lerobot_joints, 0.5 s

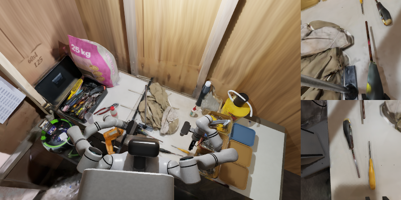R joints 24 72 -94 -106 -101 -115 148, 209 -317 134, -16 5 -99, 91 -37 -17, 27. L joints -34 -88 129 89 104 51 -104, 329 56 44, 15 -55 -82, -87 33 -38, 33. Camera -180 -49 1373, 51 3 -86, 8 -100 2
{"right_j1.pos": 23.7, "right_j2.pos": 71.9, "right_j3.pos": -93.7, "right_j4.pos": -105.5, "right_j5.pos": -101.2, "right_j6.pos": -115.0, "right_j7.pos": 147.8, "right_grip.pos": 42, "left_j1.pos": -33.8, "left_j2.pos": -87.8, "left_j3.pos": 128.6, "left_j4.pos": 89.4, "left_j5.pos": 104.5, "left_j6.pos": 51.2, "left_j7.pos": -103.9, "left_grip.pos": 51}

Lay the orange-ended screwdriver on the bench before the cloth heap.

{"right_j1.pos": 23.7, "right_j2.pos": 71.9, "right_j3.pos": -93.7, "right_j4.pos": -105.5, "right_j5.pos": -101.2, "right_j6.pos": -115.0, "right_j7.pos": 147.8, "right_grip.pos": 43, "left_j1.pos": -33.5, "left_j2.pos": -88.4, "left_j3.pos": 128.8, "left_j4.pos": 88.9, "left_j5.pos": 104.5, "left_j6.pos": 50.6, "left_j7.pos": -103.4, "left_grip.pos": 0}
